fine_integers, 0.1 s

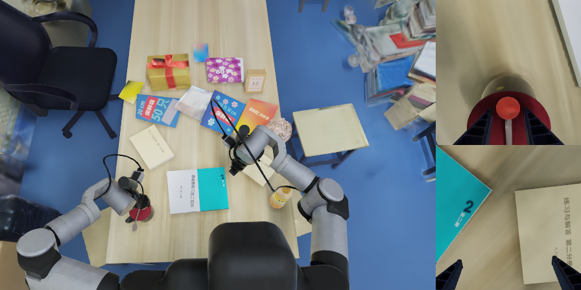R 469 -75 150, 16 14 -98, 70 -72 0, 89. L 336 342 100, 19 -6 -98, -26 -97 1, 33. Camera 63 29 1275, 40 -1 -92, -4 -100 -1
46927,-7540,14988,-28268,-11453,-3056,8903,33642,34182,9974,30691,-4005,3012,3265

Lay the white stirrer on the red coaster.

46921,-7538,14971,-28281,-11451,-3068,8814,33606,34189,9981,30695,-4019,2997,3518
